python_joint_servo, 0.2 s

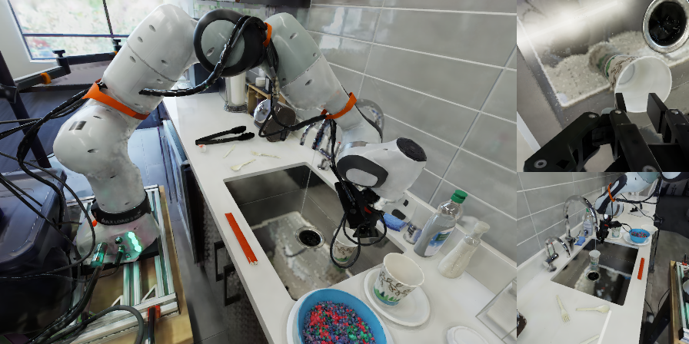R joints -13 42 -11 -97 30 134 -26, 630 -213 198, 7 22 -97, 30 93 23, 28. Camera 105 -601 774, 35 76 -55, 92 -39 5
arm.servo_j([-0.221, 0.735, -0.189, -1.694, 0.520, 2.345, -0.445])
arm.gripper.move(0.028)

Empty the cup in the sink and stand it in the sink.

arm.servo_j([-0.244, 0.796, -0.164, -1.638, 0.544, 2.343, -0.469])
